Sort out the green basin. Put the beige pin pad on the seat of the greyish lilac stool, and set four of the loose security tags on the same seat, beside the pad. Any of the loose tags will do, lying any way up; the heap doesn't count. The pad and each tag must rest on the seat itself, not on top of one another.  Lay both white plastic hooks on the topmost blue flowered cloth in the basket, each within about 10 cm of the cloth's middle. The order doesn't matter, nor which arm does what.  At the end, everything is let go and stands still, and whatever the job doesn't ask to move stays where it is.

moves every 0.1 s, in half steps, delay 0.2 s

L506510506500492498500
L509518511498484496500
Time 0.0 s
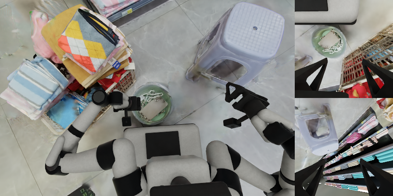C577 R581650295491562578411460522089e625676204 L476726289502600498400502493090e419669227

L510516507498488496500e500490506
L510518507498488496491e497482508
L505516514500484498491
L504520520500480498500
L513522513498482496500
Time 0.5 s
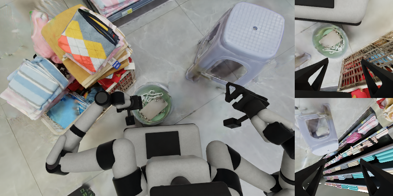C577 R581650295491562578411460522089e625676204 L477730292504600498402504480080e420669228

L515526507496482494494e501494508
L513526509496482494494e501486510
L507520519500482496500
L506516523502482498500
L515520515500482494494
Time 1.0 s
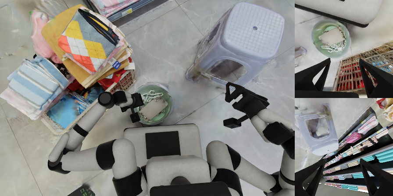C577 R581650295491562578411460522089e625676204 L480736296508600497407507464074e421671229

L517526509498480494493e506506506
L515530509496480494500e505502508
L511520515498482496500
L510516523502482496494
L515520517500482494494
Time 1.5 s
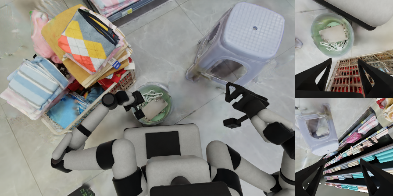C577 R581650295491562578411460522089e625676204 L483742298512599497415509448067e422674230

L515526513498480494500
L515526511498482494500e508512505
L519526510498482494494e510510507
L513524515498480494493
L514520521500480494500
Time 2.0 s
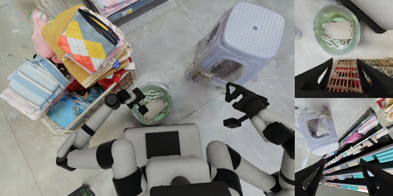C577 R581650295491562578411460522089e625676204 L486748301516599498426511434058e425679230

L515522515500482494500
L515524513498482494494
L515526513498482494494
L515526513498480496500
L517524509498482494500
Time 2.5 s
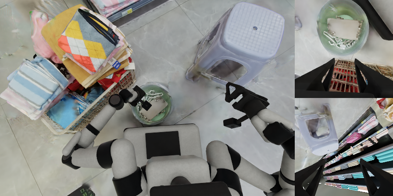C577 R581650295491562578411460522089e625676204 L488752307519598502439514422047e428684231

L517526509498482494494
L517528511498480494494
L519528511498480494500
L519526510498482494500
L517526509498482494493
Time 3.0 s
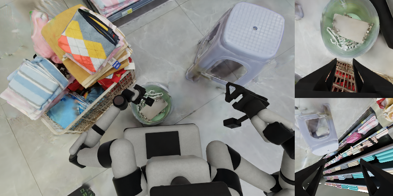C577 R581650295491562578411460522089e625676204 L491757311522597505454515412041e432691231

L517526511498482494493
L517528511498482494500
L517526509498482496500
L519526510498482496493
L519526511498482494493
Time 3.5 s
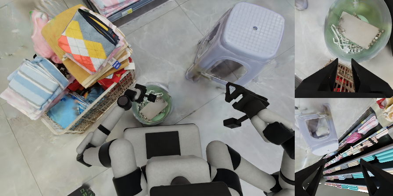C577 R581650295491562578411460522089e625676204 L493763314524597508470515406034e437697231

L517528511500482494500
L517528511500482494500
L514518505498490496500
L514518505498490498491
L513522509500488498491
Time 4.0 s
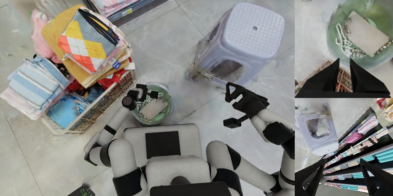C577 R581650295491562578411460522089e625676204 L497769317527596511485515402026e443702232

L517528509500488496495
L517530507498488496500
L515530507498486496500
L515524507500488496500
L516526505500492496500
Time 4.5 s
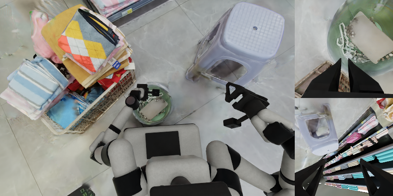C577 R581650295491562578411460522089e625676204 L499774320527595514497515401017e448706233

L514528507500494498500
L514528507500494498500
L514526507500494498500
L514526507500494498500
L512524505
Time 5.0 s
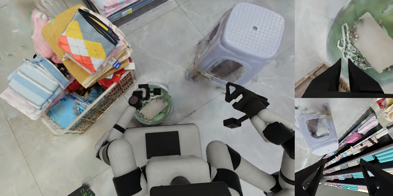C577 R581650295491562578411460522089e625676204 L501780322527595515503515401017e453709234

L512520505500496498500
L510518505
L510516505500496498500
L508516503
L508512503
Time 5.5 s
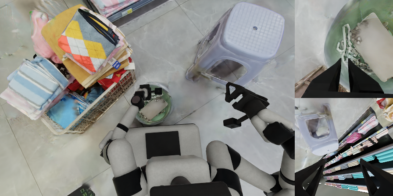C577 R581650295491562578411460522089e625676204 L503785323527595515507514401017e457710235

L504512502
L506512502
L504510504
L504508504
L504508504
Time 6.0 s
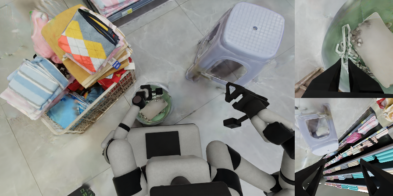C577 R581650295491562578411460522089e625676204 L504788323527595515508513401017e459711236

L504510506
L504510506
L504510506
L504508506502498498500
L504508504
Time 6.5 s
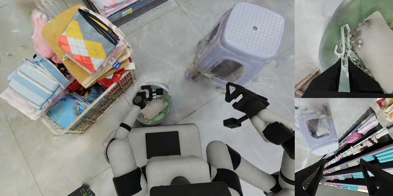C577 R581650295491562578411460522089e625676204 L505791323527595515508513401017e461711237

L504508504
L504510504
L504506504
L502502504
L502500504
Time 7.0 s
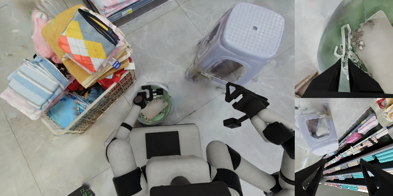C577 R581650295491562578411460522089e625676204 L506793323528595515509513401017e462712237

hold
hold
hold
hold
hold
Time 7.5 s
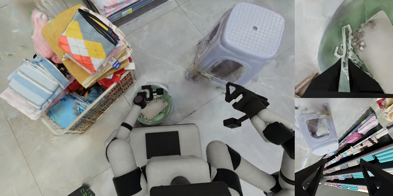C577 R581650295491562578411460522089e625676204 L506793324528595516509514401017e463712238

hold
L504512502
L508522505
L512526503
L512522507
L511518511
L509520511
